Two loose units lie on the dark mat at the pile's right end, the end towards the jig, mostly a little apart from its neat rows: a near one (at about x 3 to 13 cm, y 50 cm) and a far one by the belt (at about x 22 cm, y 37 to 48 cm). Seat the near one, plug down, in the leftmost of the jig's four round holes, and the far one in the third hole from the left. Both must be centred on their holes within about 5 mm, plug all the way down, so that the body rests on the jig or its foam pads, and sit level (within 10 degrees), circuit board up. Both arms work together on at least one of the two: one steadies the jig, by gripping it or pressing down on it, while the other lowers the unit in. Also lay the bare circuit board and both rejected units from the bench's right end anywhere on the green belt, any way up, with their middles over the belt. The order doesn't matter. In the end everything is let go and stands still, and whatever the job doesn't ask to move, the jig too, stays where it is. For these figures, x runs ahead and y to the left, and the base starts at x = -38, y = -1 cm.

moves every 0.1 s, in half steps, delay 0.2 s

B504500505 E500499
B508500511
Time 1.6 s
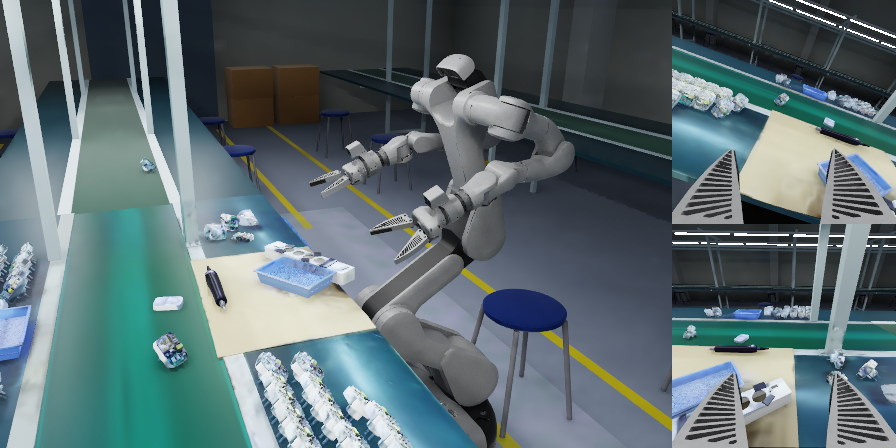C520 R479653760412535468466499594119e638613798 L528658640414540468454469583119e674611711 E500542

B512500516
B515500519
B517500520
B517501520
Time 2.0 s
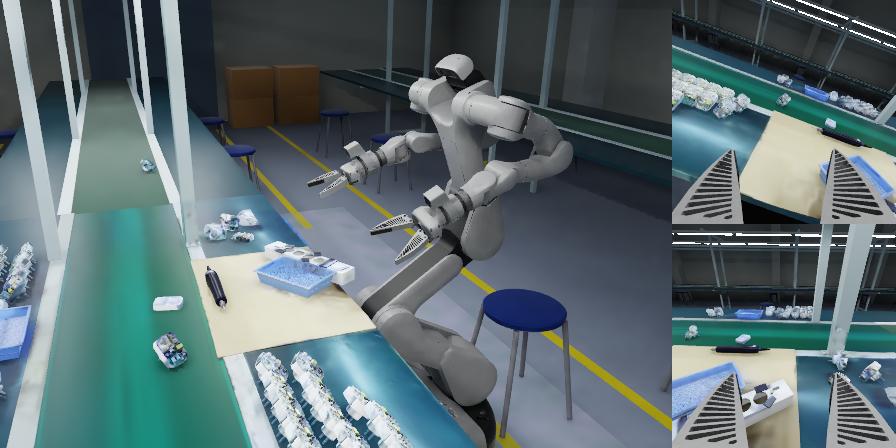C520 R476653758413535466464499593119e635613799 L528658639415540466453469582119e673611713 E500542

B518501520
B518501520
B518501520
B518501520
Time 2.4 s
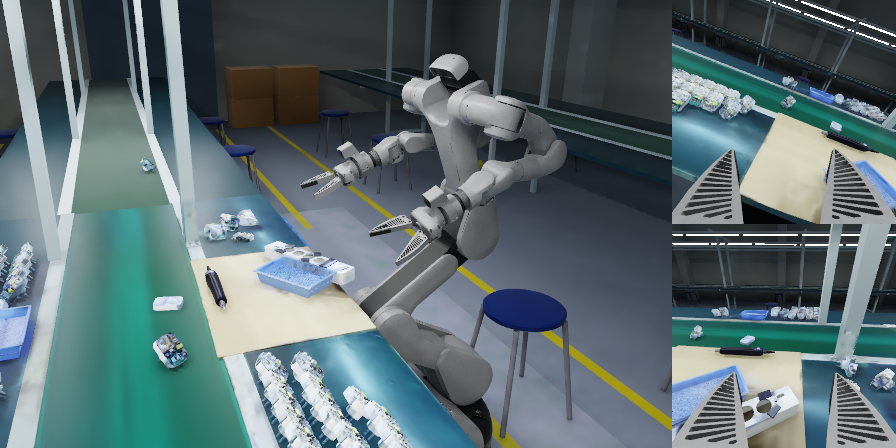C520 R471653753414535463460499592119e628613800 L528658636416540462449469580119e669611716 E500542

B518502519
B518502519
B518502520
B518502520
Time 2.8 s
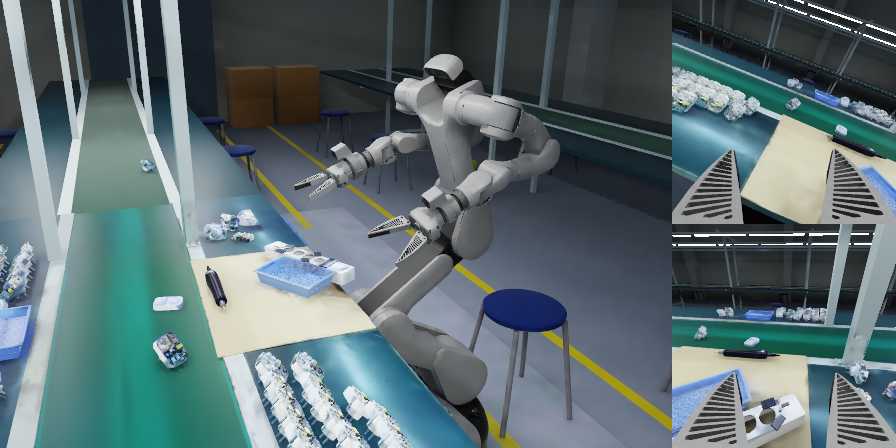C520 R466653749416535459456499590119e621613802 L527658634418540459446469578119e665611719 E500542

B518502520
B517502520
B517502520
B517502520
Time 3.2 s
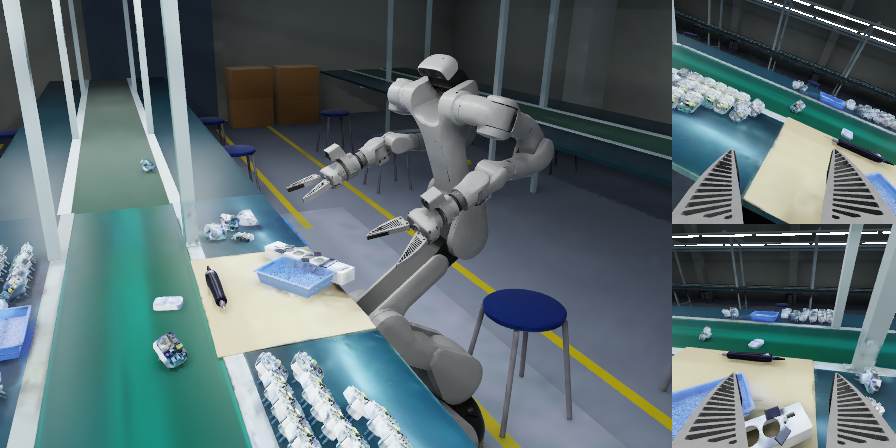C520 R461653743417535456453499588119e614613803 L527658631419540456443469576119e662611722 E500542

B518502520
B518502520
B518502520
B518502519
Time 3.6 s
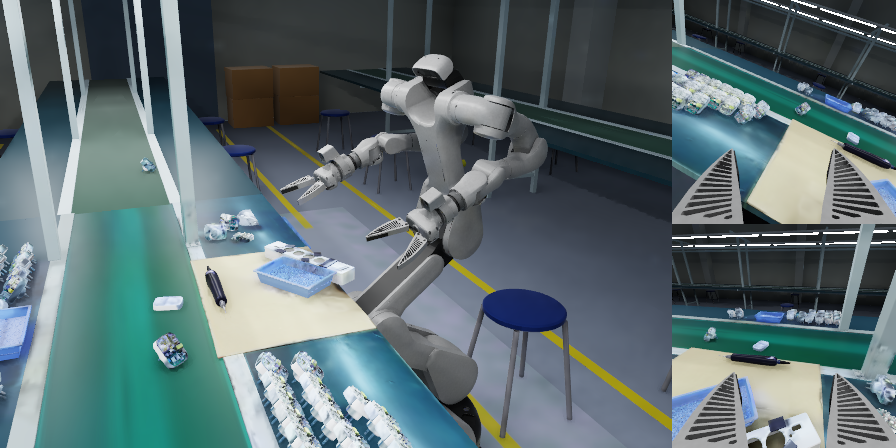C520 R457653738419535453449499586119e607613803 L527658628421540453440469574119e658611724 E500542

B518502520
B518502519
B518501520
B518501520
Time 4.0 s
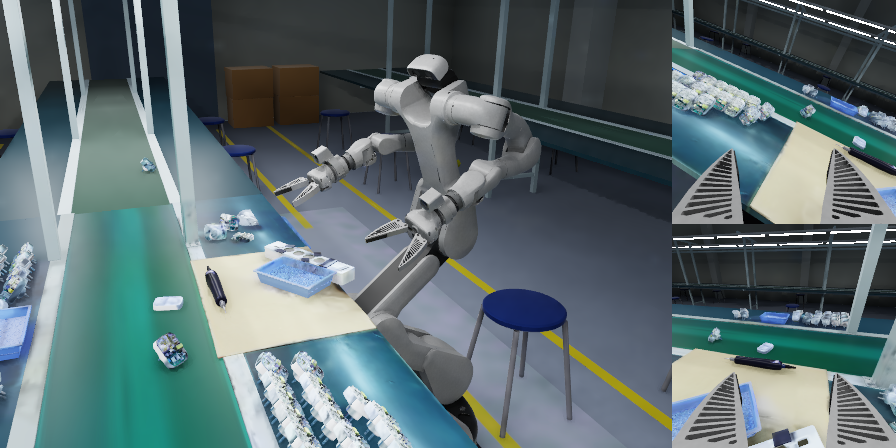C520 R452653732421535450446499584119e600613804 L526658626423540450437469571119e654611727 E500542

B518501520
B518502520
B518502520
B518502520
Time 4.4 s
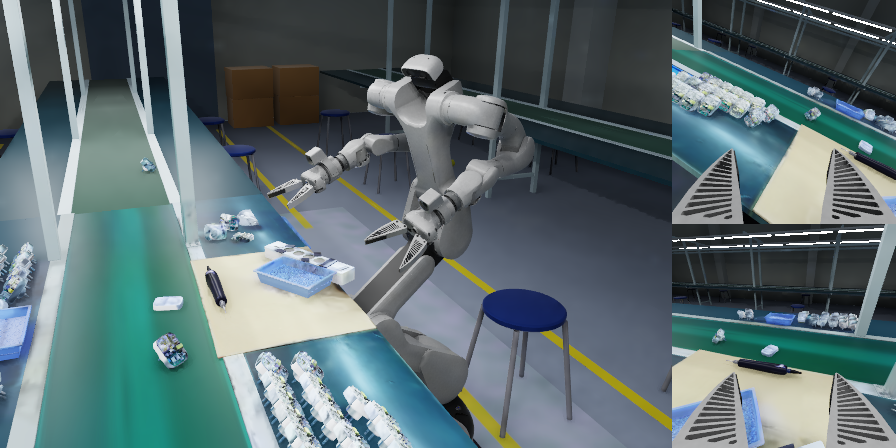C520 R448653727423535447443499582119e593613804 L526658623425540447435469569119e650611729 E500542

B518502520
B518502520
B518502520
B518502520
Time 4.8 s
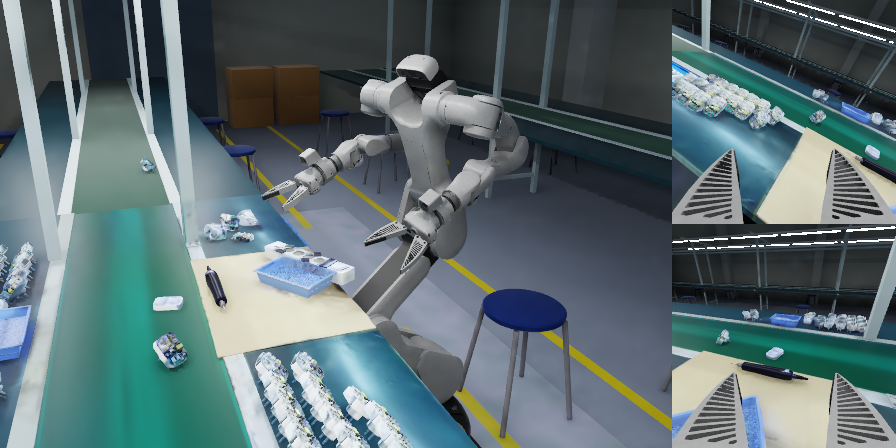C520 R444653721425535444440499580119e586613803 L527658620427540444432469566119e646611731 E500542

B518501520
B518501519
B518501519
B518501519
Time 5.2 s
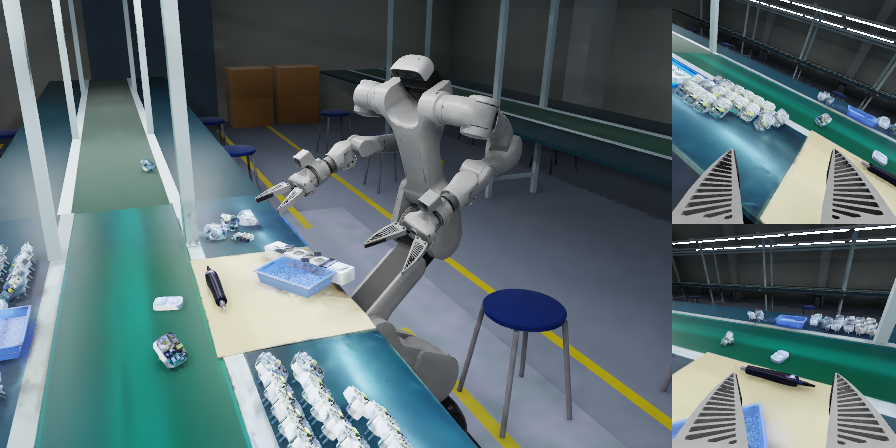C520 R440653715428535441436499577119e579613803 L527658618430540441429469564119e641611733 E500542

B518502520
B518502520
B518502520
B519502520
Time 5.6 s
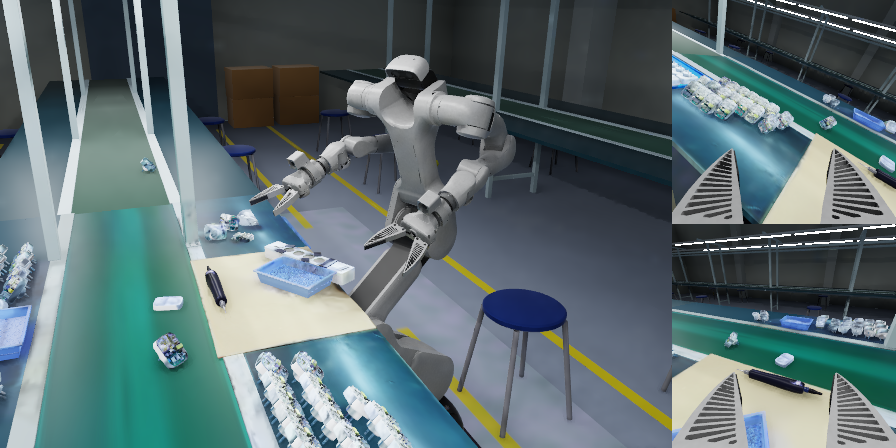C520 R437653709430535438433499575119e572613802 L527658615432540438427469561119e637611735 E500542

B519501520
B519501520
B518501520
B518501520
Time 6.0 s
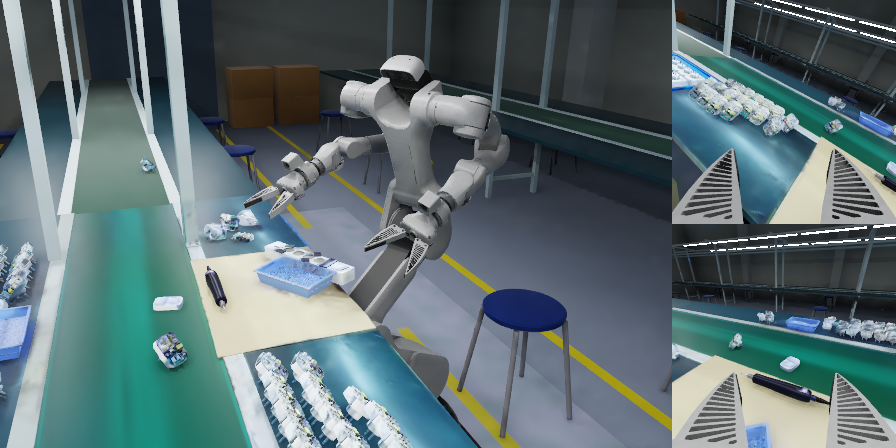C520 R434653703432535435431499572119e565613801 L527658612434540436425469558119e633611736 E500542

B518502520
B518502520
B518502520
B518501520
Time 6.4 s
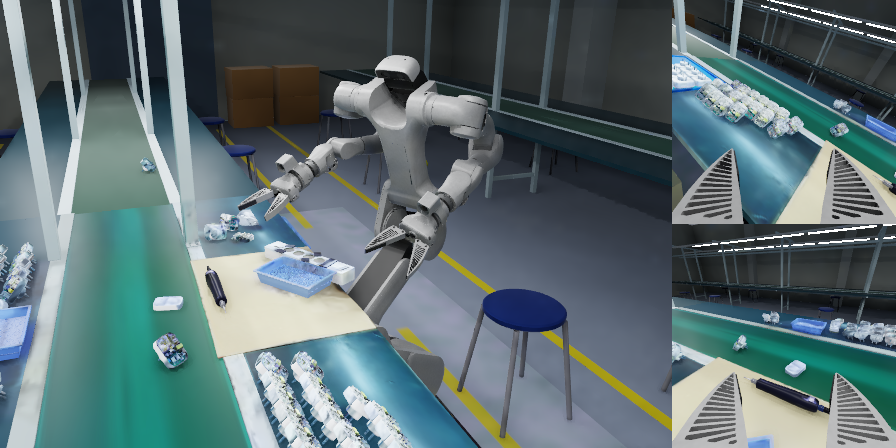C520 R431653696435535433428499569119e558613800 L528658610437540433422469555119e628611738 E500542

B518501520
B514501514
B510501508
B507501504
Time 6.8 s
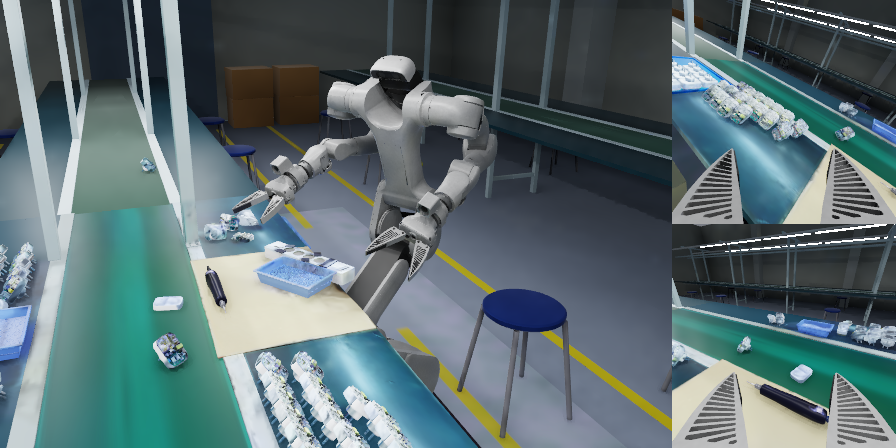C520 R428653690438535430425499566119e552613799 L529658607440540431420469552119e624611739 E500542

hold
hold
hold
hold
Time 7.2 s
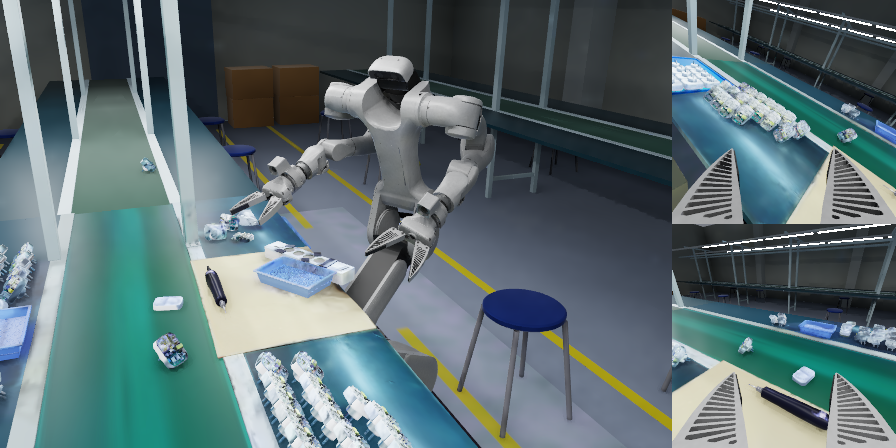C520 R427653688438535430425499566119e550613798 L528658606440540430420469551119e623611738 E500542

hold
R498504513500498500495 L496504495499504498495
R495508525502496499495 L494506490499506498495
R493518548504492499489 L486512483499514498489e540534445
R492522562504488499492e487476534 L479516476496518498489e551542425
R493524556504490499500e484478534 L479514478495516497489
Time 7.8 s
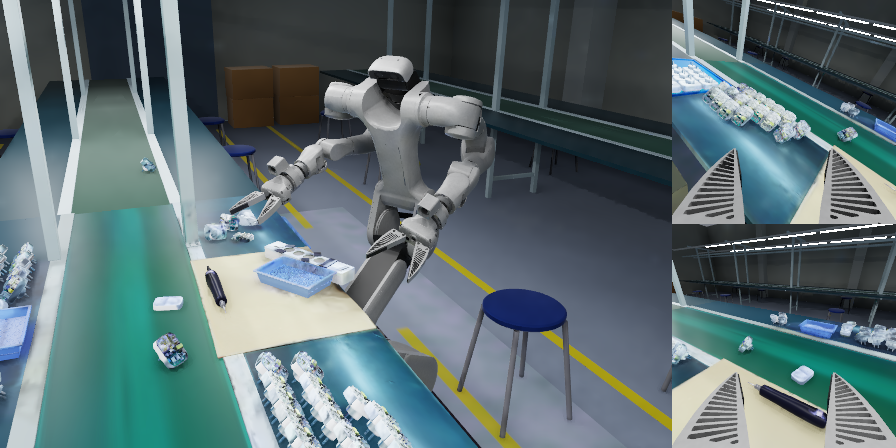C520 R426654693441536428422498563109e549611800 L528659604438539433422470555109e625614734 E500542

R494524555504488499500 L478514477495518497489
R492524562504488499500 L475516474495520497489
R489526570504488499500 L474518470495522497489e525538418
R492518549503490497500 L482512479499516498489e521524438
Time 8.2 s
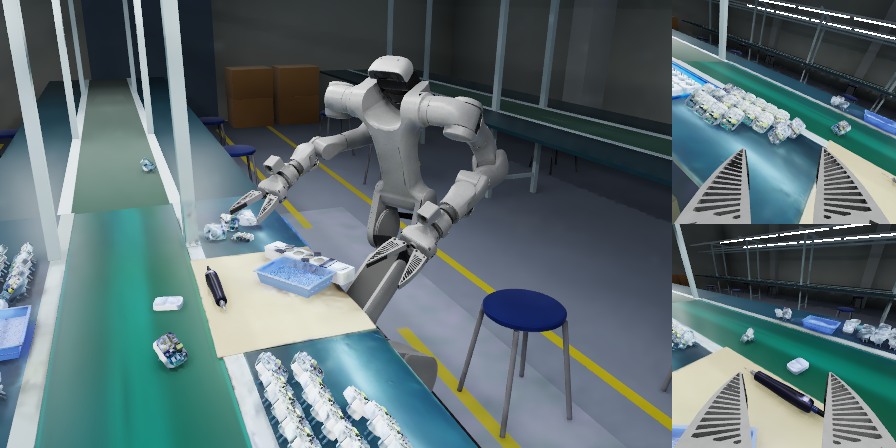C520 R424658705447538424417496556105e546609805 L524662599431538439429474565089e631621722 E500542

R491518547504490499500 L482514479497516497489
R488520557506488500500 L478516474495520497495
R482524568507488499500 L474518467495522497500
R488516547504492499500 L482512476496514498500
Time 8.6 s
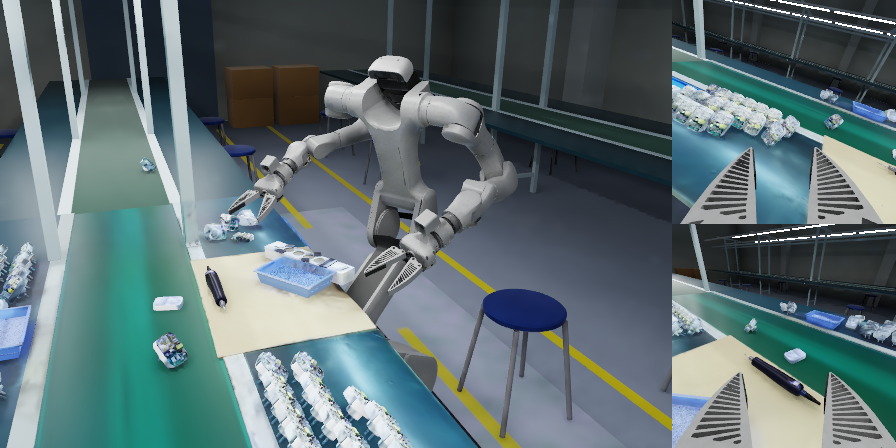C520 R422662717453541422413495549105e542608810 L521665594424538447437477574073e635626709 E500542

R486516546504490499500 L484512475496514498500
R483518557507488499500 L480516470496520498500
R476520565507488499500 L478516461495522497500
R484512543504490499500 L483508470495514497500
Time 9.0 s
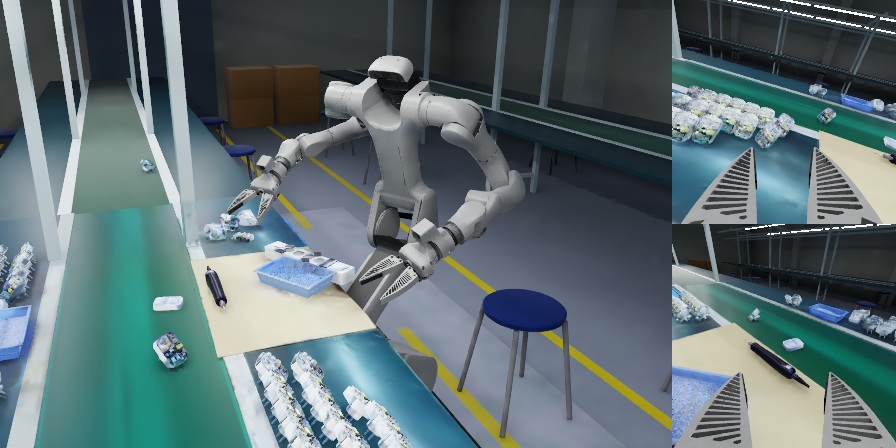C520 R420667728460545420410493542105e536608814 L517669590419538456446480582073e636630696 E500542

R479512544506490500500 L483506470493514498500
R476516555508488501500 L480514470493520498500
R472520563510488499500 L475518464495522497500
R480512541506490500500 L481510472496514498500
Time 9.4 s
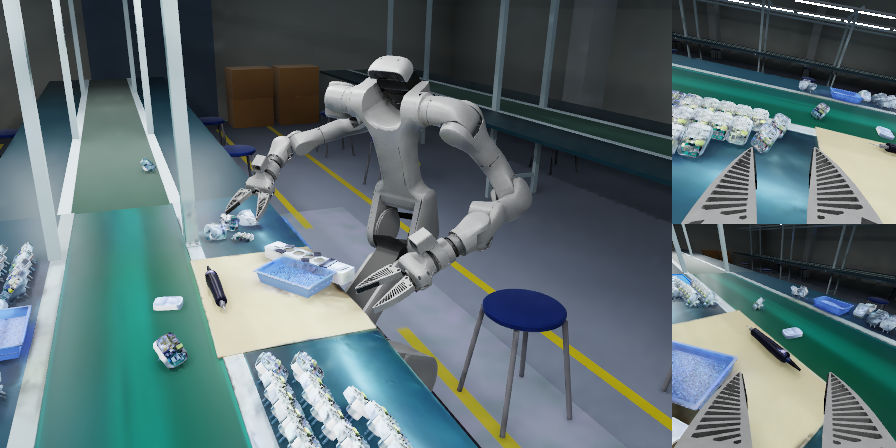C520 R416670740466550420406492534105e528608818 L513671584414538465457483589073e637631683 E500542

R477510541506490500500 L481508472495514497500
R472514553508488501500 L478514471495518497500
R467516563511488501500 L476514463495522497500
R475510542508490501500 L483508470495514497500
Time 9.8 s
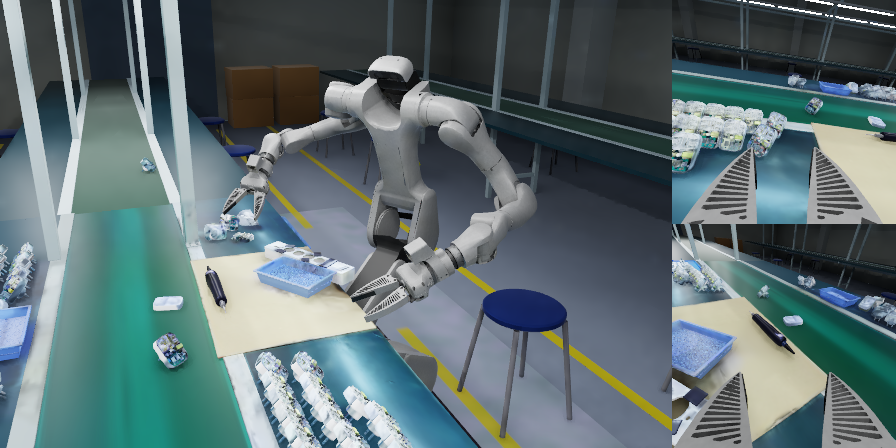C520 R413674750473555421404491526105e519609822 L509675579411539475467486594073e635631670 E500542

R473514542508490501500e449486517 L481506466493514498500
R469518553513488502500e437480519 L475514471495518497500
R467520563514486501500 L473514460492520497500
R475512545510490499500 L481504469493514498500
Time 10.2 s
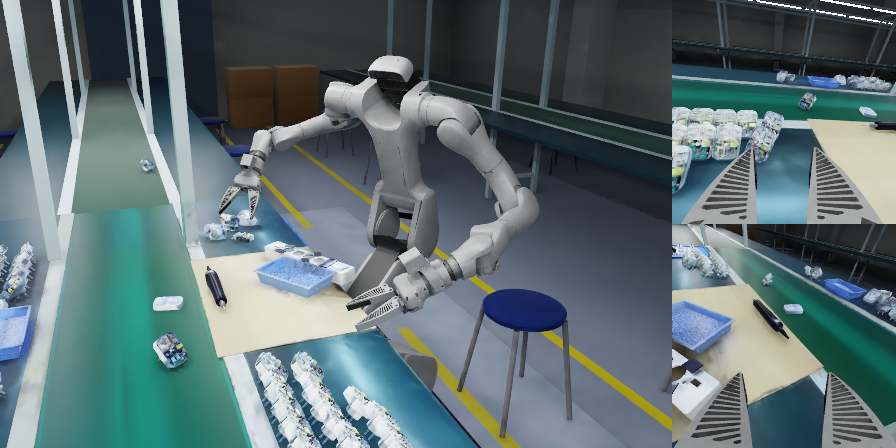C520 R407677760479560423402489518105e509608824 L505678574410540485479490597073e631630657 E500542

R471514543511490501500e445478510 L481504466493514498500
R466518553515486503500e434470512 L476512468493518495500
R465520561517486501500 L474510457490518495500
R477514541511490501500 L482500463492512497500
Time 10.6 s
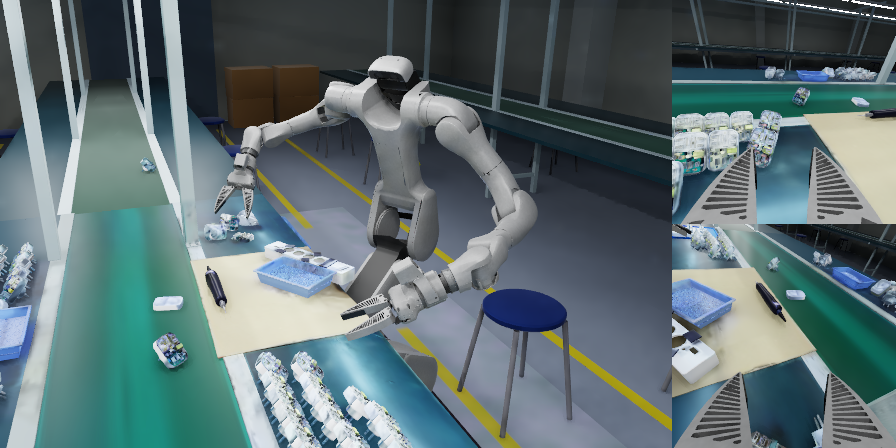C520 R401680771484567427401487509105e498605826 L500682570409542495491493599073e625628645 E500542

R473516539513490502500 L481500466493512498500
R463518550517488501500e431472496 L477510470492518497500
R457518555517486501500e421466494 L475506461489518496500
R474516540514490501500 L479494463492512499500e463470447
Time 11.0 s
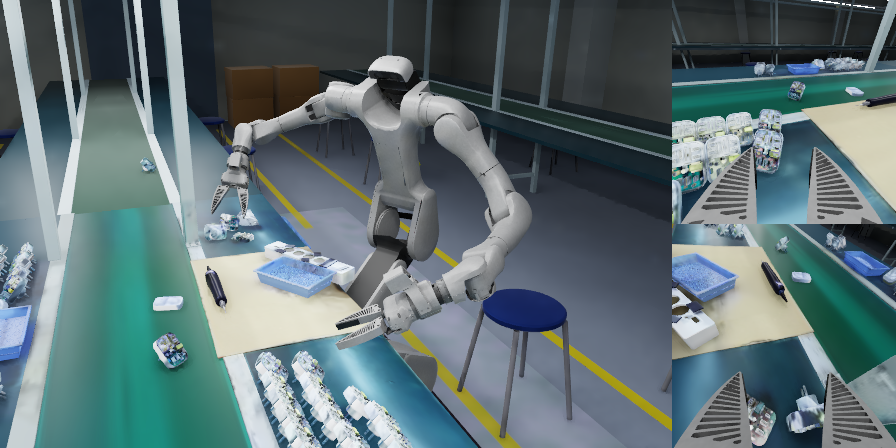C520 R396684781489574433401486500105e486602826 L496685565411545503503498600073e617625634 E500542

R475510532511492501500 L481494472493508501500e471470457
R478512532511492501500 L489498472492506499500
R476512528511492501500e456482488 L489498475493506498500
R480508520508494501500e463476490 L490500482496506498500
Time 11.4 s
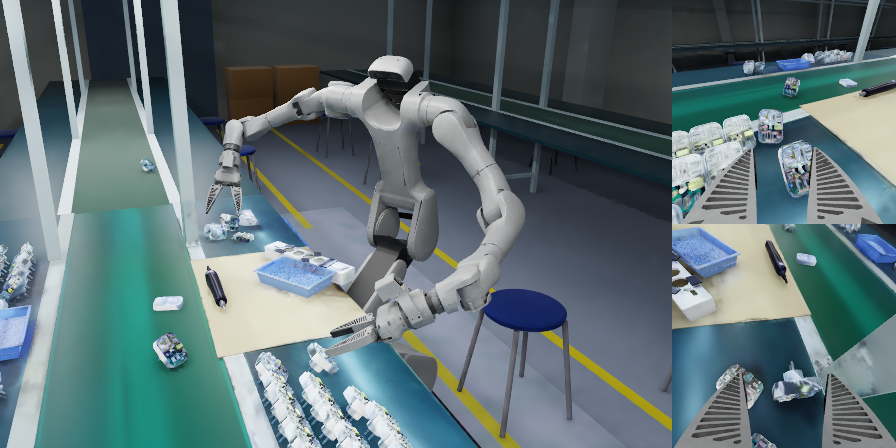C520 R391686790493579440401486492105e476598824 L493686561411546508510503599073e609621625 E500542

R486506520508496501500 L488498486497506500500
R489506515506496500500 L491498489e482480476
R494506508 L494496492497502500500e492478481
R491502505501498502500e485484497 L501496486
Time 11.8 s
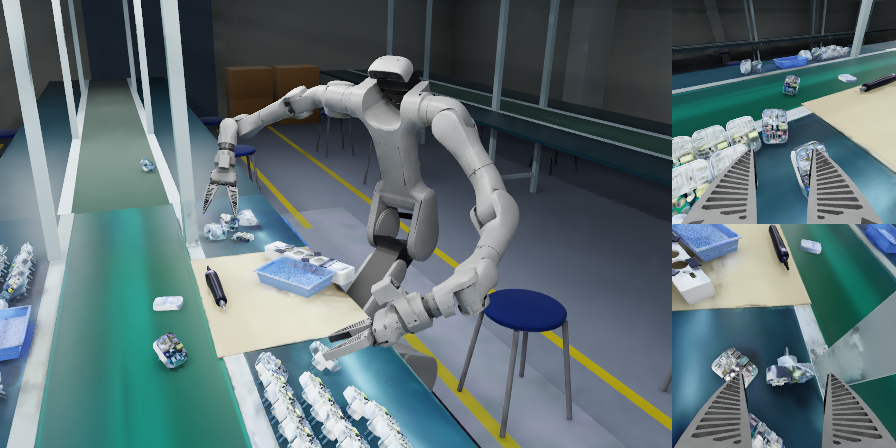C520 R388688794495582444402486488105e469596822 L490687560412547511515504599073e605619621 E500542

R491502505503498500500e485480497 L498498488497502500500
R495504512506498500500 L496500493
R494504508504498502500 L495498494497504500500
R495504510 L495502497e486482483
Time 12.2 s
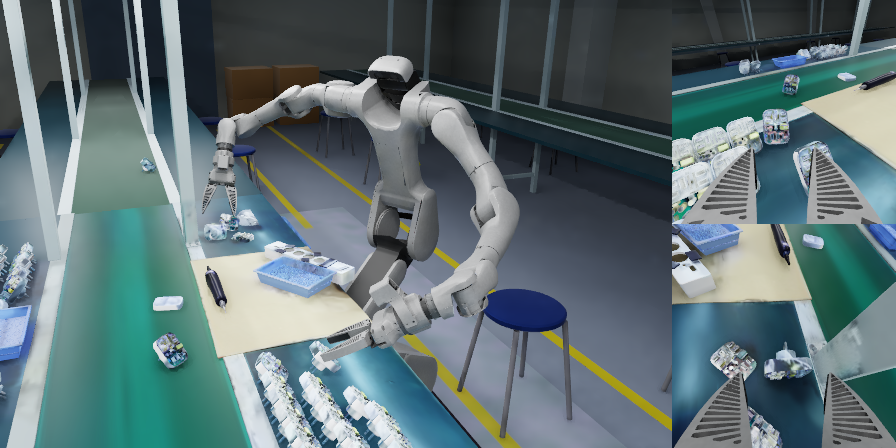C520 R387688795495583445402485487105e467595821 L490687557412547511516506599073e603617618 E500542

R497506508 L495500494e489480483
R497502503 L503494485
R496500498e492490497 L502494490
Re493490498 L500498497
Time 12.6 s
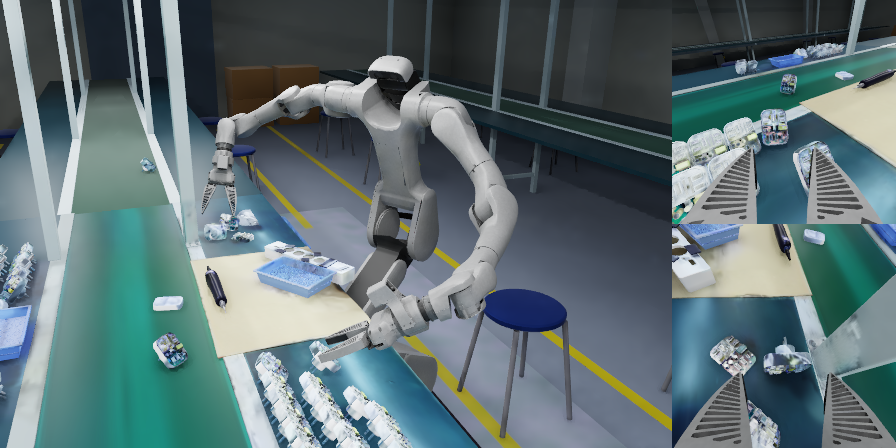C520 R386689797495584446402485486105e466595820 L490688557413548512518507598073e601615616 E500542

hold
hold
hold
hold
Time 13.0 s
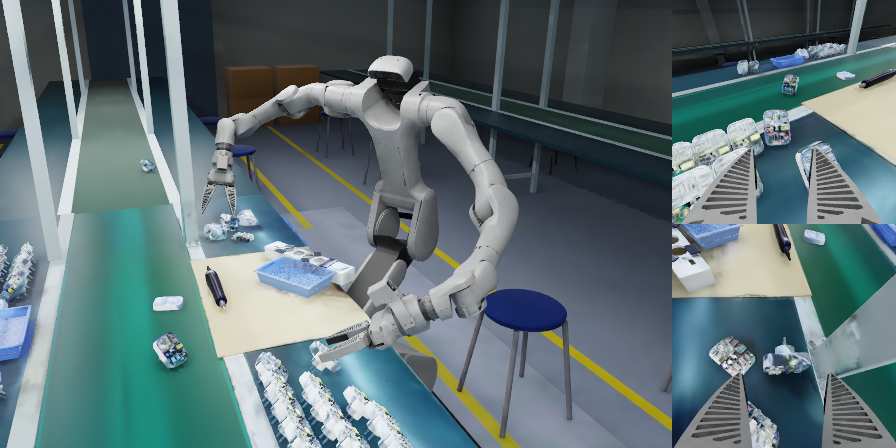C520 R386689796495584446402485486105e465595820 L490687557413548512517507598073e602615616 E500542

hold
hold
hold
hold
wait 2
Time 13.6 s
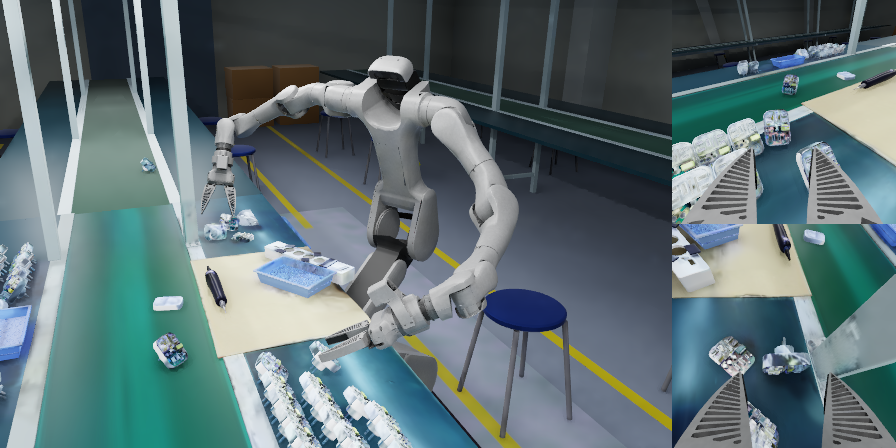C520 R386689796495584446402485486105e465595820 L490687557413548512517507598073e602615617 E500542

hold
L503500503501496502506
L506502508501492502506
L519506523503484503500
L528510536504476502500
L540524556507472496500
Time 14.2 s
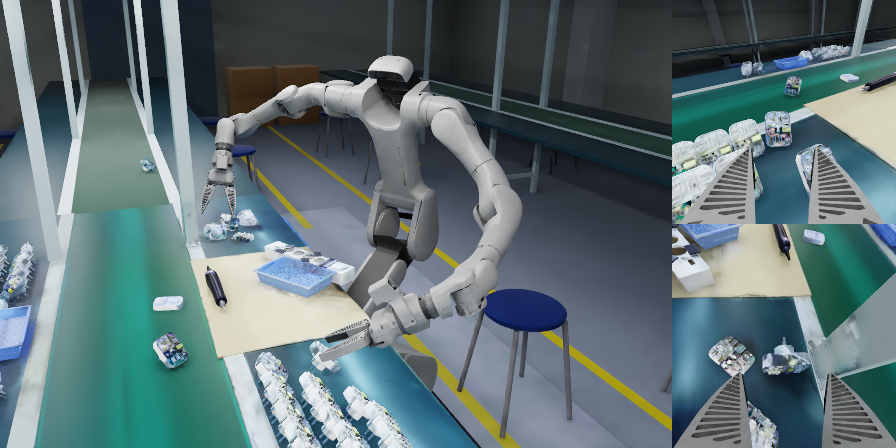C520 R386689796495584446402485486105e465595820 L490685557411545505510507599078e609615621 E500542

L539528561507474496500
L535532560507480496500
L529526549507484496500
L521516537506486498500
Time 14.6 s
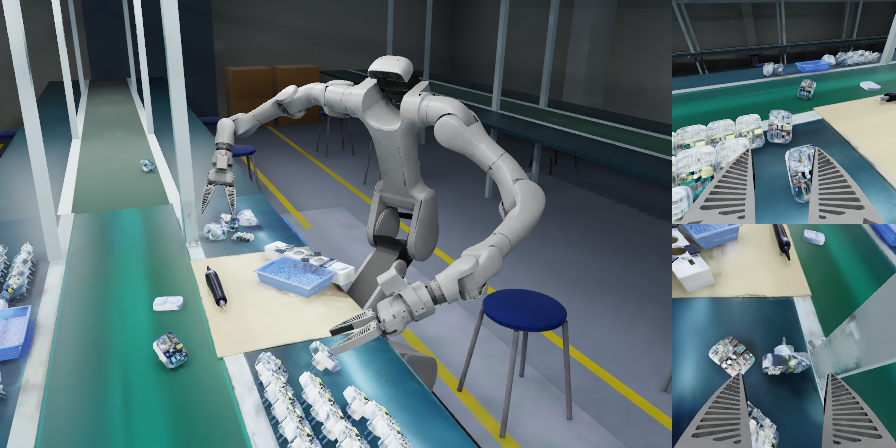C520 R386689796495584446402485486105e465595820 L496687565411544490490504599078e624615632 E500542

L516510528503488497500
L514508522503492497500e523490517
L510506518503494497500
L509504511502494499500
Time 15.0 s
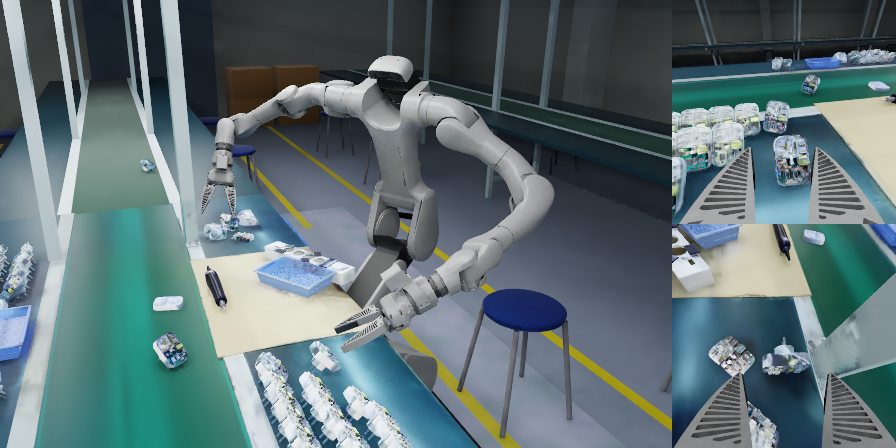C520 R386689796495584446402485486105e465595820 L499688571413546483482501598078e631614638 E500542

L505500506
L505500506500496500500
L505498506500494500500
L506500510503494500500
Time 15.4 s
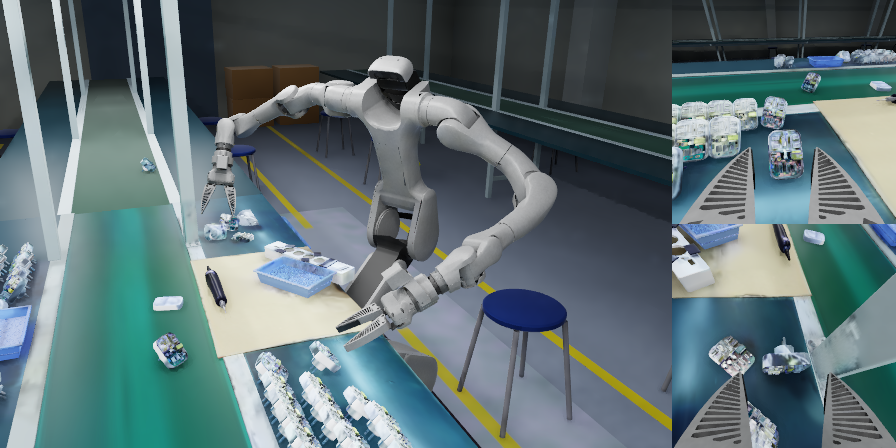C520 R386689796495584446402485486105e465595820 L500689572414547480479501598078e633613640 E500542

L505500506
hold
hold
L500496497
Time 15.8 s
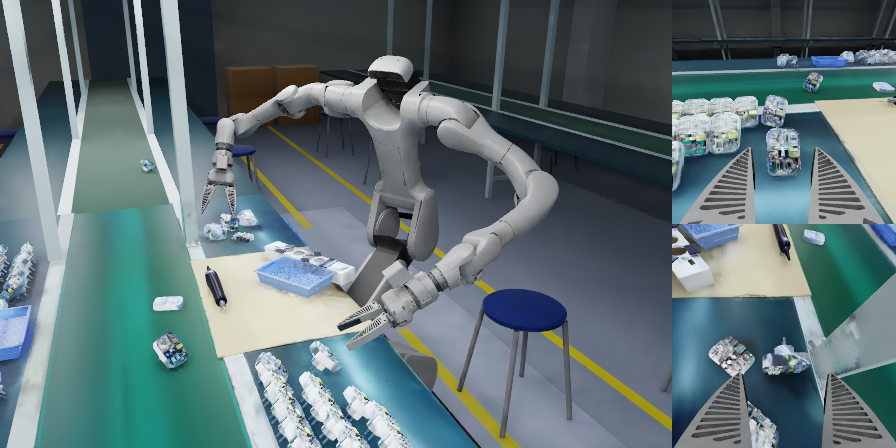C520 R386689796495584446402485486105e465595820 L501689574414547479476500597078e635613642 E500542

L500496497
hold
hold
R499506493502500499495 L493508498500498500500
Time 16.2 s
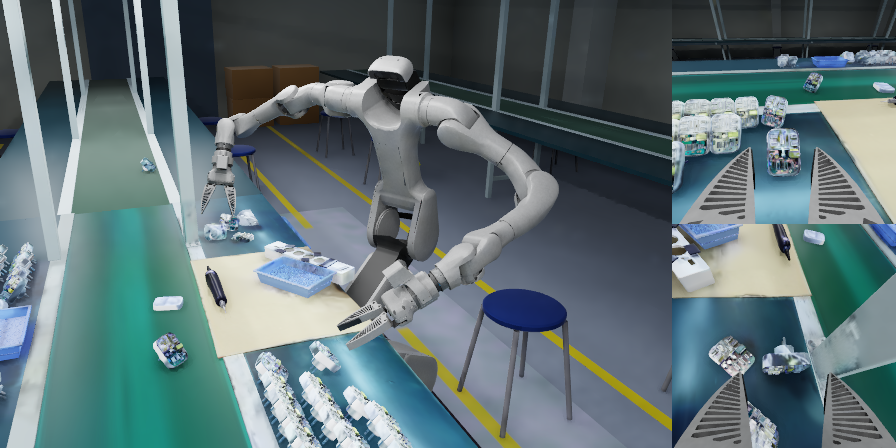C520 R386689796495584446402485486105e465595820 L501689574414547479476500597078e634613642 E500542

R500514487502500499495 L486516496500496500500
R501530476 L471530493500494500500
R502542472 L463540487499494498500
R500538469 L462534483
R497532471 L465524480
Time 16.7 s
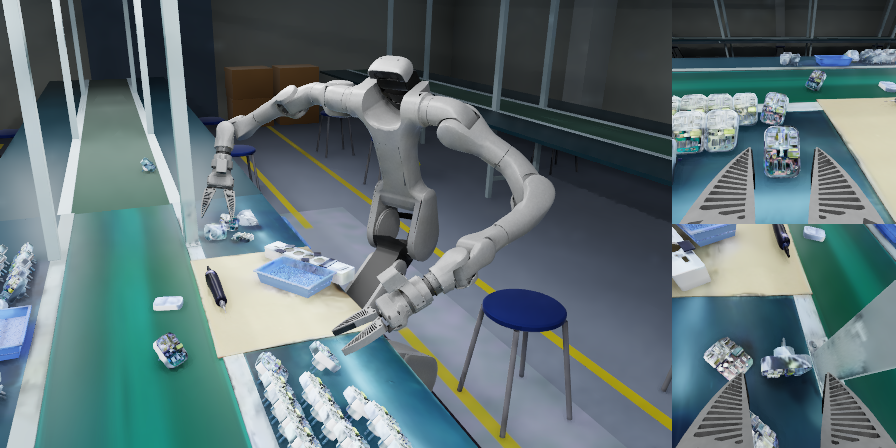C520 R385694793495584446402485487100e464595820 L496695574415548476473500596078e631617641 E500542

R497528479 L473518484
R496524480 L477514485
R495516485 L482510489
R495512491 L488506492
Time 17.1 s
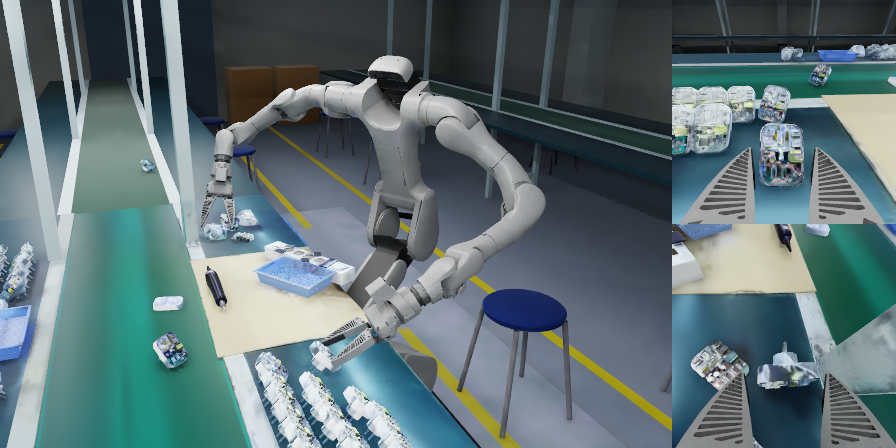C520 R385700788495584446402486486100e464597818 L491700571416548476472500596078e626622639 E500542

R499508496502500499495 L493500495500500500495
R499502498501500502495 L497500500500500500495
R499500498501500502489 L500502500500500500489
R503502503502500499489 L498500501500500500489
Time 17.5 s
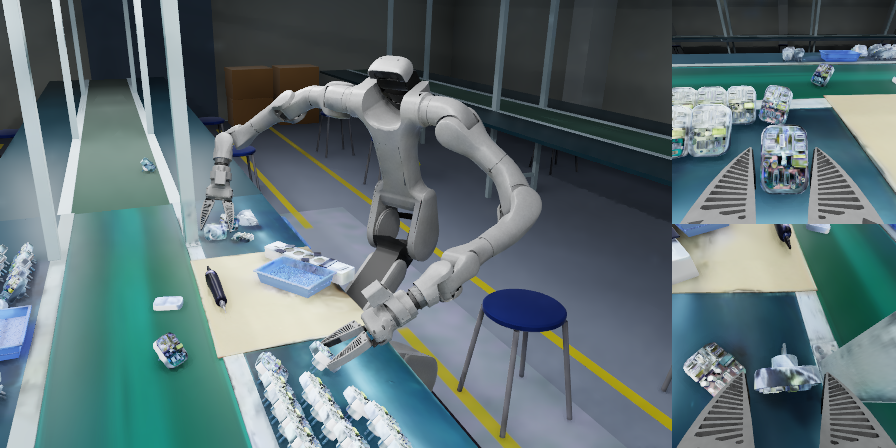C520 R384701787494584446402485486095e463598818 L489701570416548475472500596073e624623638 E500542

R503502503502500499489 L498500501500502500489
R501502502500500500489 L500500500500502500489
R500502500500500500495 L500500500500500500489
R500502500500500500495 L500500500500500500489
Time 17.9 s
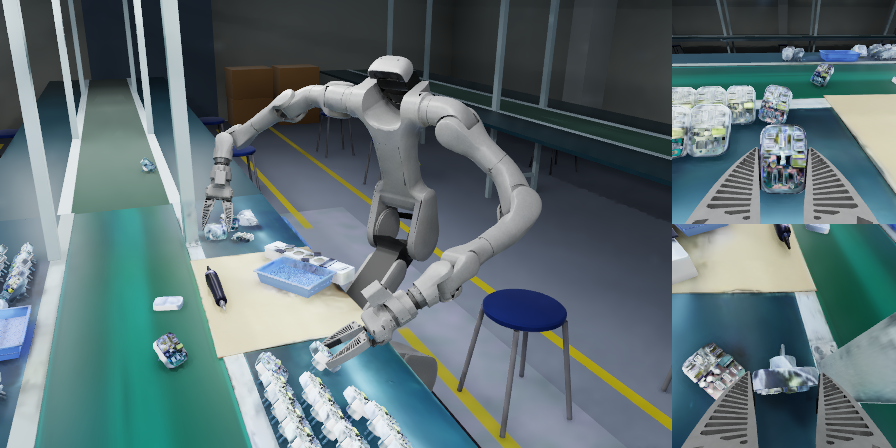C520 R385701787495584446402485487084e463597818 L489701570416548476472500596061e624623638 E500542

R501500502500498500495 L500500500500500500495
R501500502500498500505 L498500501500500500495
R502494499 L500494503500500500495
R500488497 L498488504500500500505
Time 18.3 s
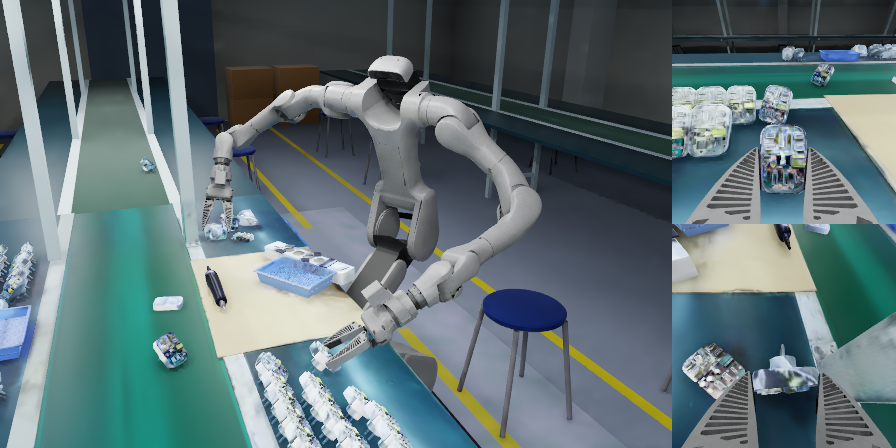C520 R385701787495584446402485486084e463597818 L489701570416548476472500596060e624623638 E500542

R508466494 L498466513
R515448490502502499500 L495446522500502500500
R543452492505504496500 L492440549500508494500
R562458492503506495500e576456546 L492440567502512490500
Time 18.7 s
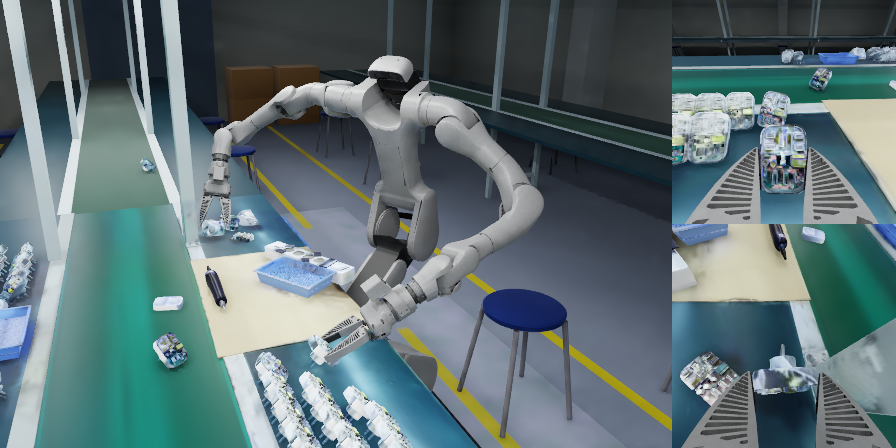C520 R383693783493583445402483486084e467592821 L488694573415547476473500596060e627620638 E500542

R574458485503506495500e590470544 L489442580502516487500
R562446471500508500500 L491448582501518486500
R550458476500506500500 L494462561501514489500e506480492
R542476491502506499500e556500513 L497476539501508492500e502492496
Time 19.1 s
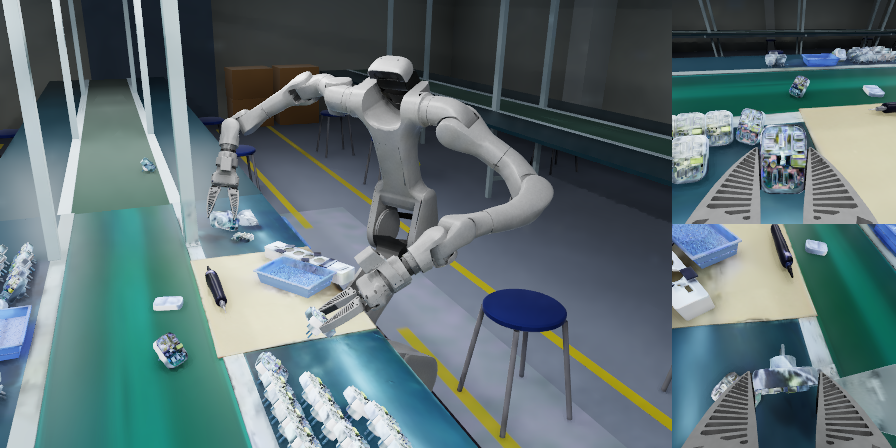C520 R394683778492584446402484490084e479583828 L485682587417553485482500598060e630614637 E500542

R520488496e535518507 L497488518
R500490494 L497492503
R496494498 L499496496
R496496498 L500496497
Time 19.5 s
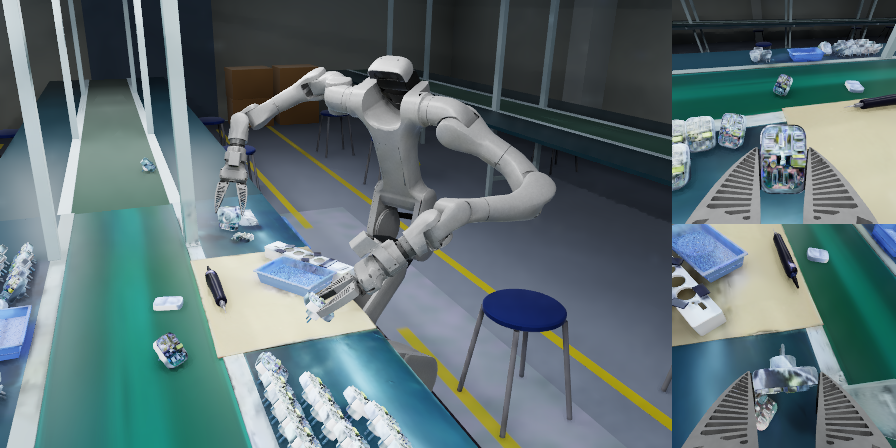C520 R400681777492585447401486493084e487581831 L485679593418557489486500599061e631611636 E500542

R496496498
R497496500
hold
hold
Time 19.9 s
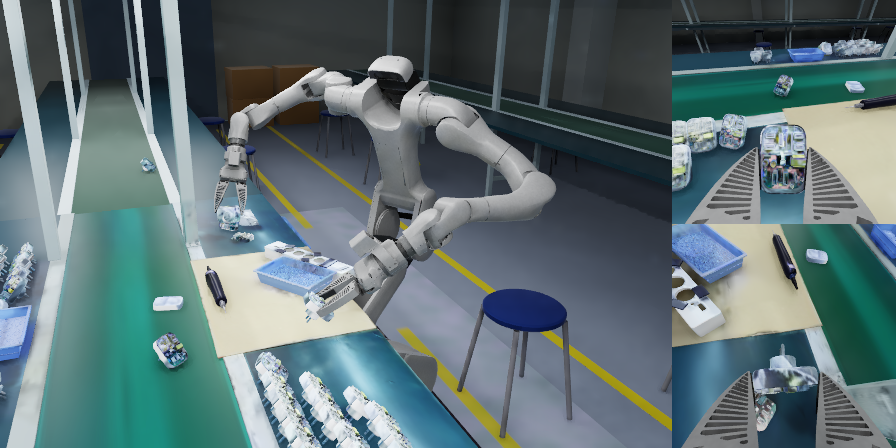C520 R400680777492585447401485492084e487581831 L485679593418557489486500599061e631611636 E500542

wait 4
R495502491498502501500
R490504482498506504500
R479508460498516510500e531536500
R475514445498522513500e544552499
R467510431496524514500
